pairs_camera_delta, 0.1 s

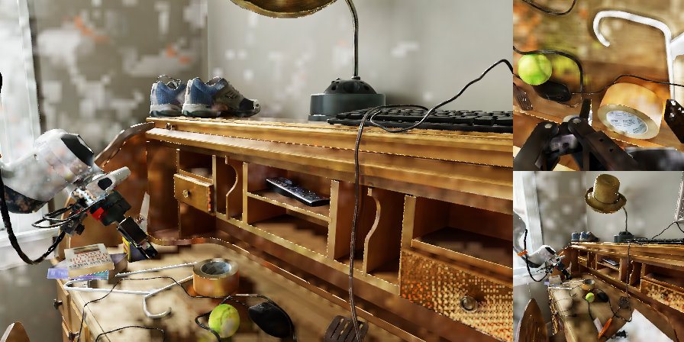R -244 194 804, 63 77 9, -40 22 89, 68. Camera 453, 1 -98 -18

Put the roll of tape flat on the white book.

position x=+36 y=+1 z=+12 rotation rx=+5.3 ry=+5.3 rz=+4.6 grip=+1
